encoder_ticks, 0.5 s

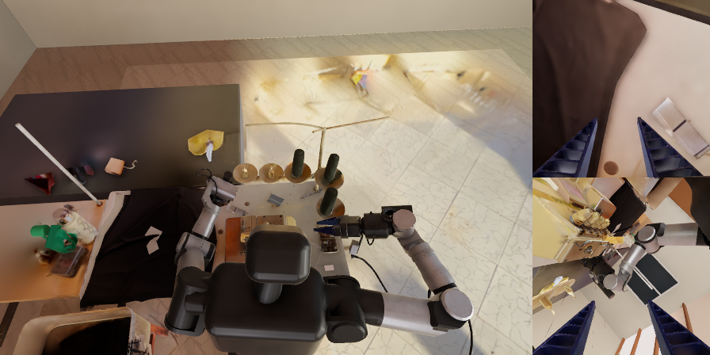R joints 15 -87 -23 -116 -157 66 52, 274 -175 363, 5 92 -38, -70 30 65, 63. L joints -50 23 -11 -71 11 100 47, 500 278 62, 23 28 -93, 46 -87 -15, 51. Camera -164 -14 1313, 56 3 -83, 4 -100 -1
2217,1055,1788,723,258,2799,2635,63,1474,2310,1918,1239,2177,3184,2583,51

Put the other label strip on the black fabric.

2217,1055,1788,723,258,2799,2635,64,1407,2229,1938,1372,2132,3137,2421,51
